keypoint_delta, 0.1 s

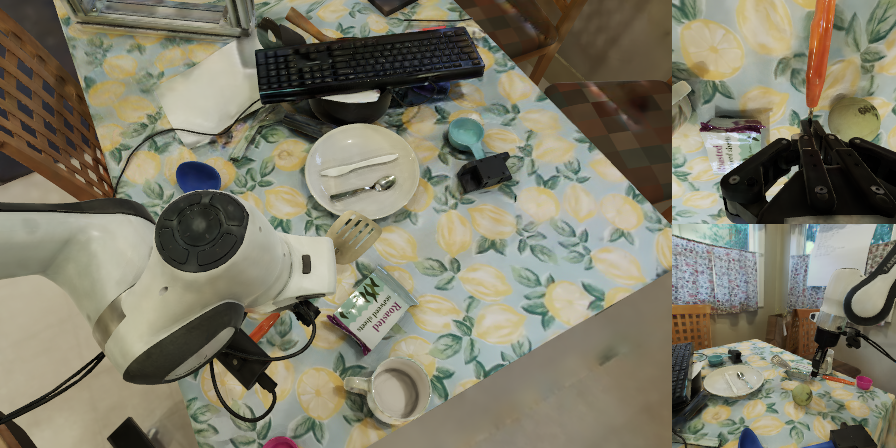R -68 632 192, 10 99 13, -76 -1 65, 4. Camera 717, 0 89 45, 100 0 0

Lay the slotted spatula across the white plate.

R519481547492502501501501498
